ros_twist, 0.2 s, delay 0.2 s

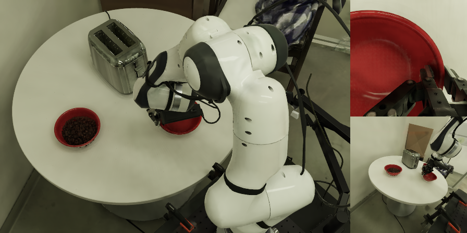R 467 -97 57, 9 23 -97, 34 91 24, 20. Camera -110 361 1295, 39 -35 -85, -68 -73 -1

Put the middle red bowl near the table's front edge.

twist: {linear: {x: -0.001, y: 0.003, z: 0.070}, angular: {x: -0.04, y: 0.02, z: 0.00}}
gripper: {position: 0.000}
